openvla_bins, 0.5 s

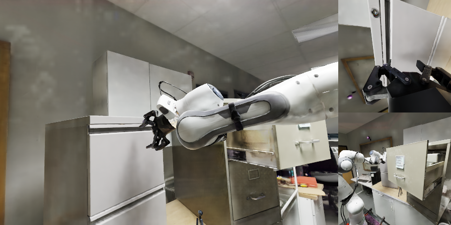R -103 101 672, -71 48 51, 36 88 -32, 82. Camera 620, -5 -99 10

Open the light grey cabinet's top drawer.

118 130 135 127 129 128 255
